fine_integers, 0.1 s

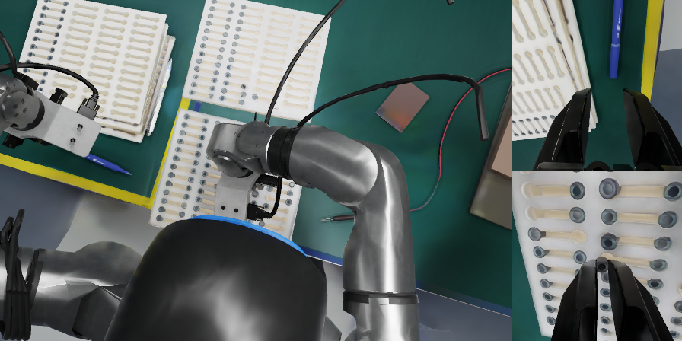R 185 25 17, -11 -28 -95, -5 96 -27, 8. L 165 338 107, 0 10 -100, -99 11 1, 24. Camera 100 5 688, 16 5 -99, 28 -96 0
18535,2545,1685,546,-29947,4193,797,16532,33771,10722,-20462,22931,1065,2364

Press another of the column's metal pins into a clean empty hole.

18292,2759,1277,596,-29923,4183,0,16532,33759,10705,-20460,22941,1042,2356
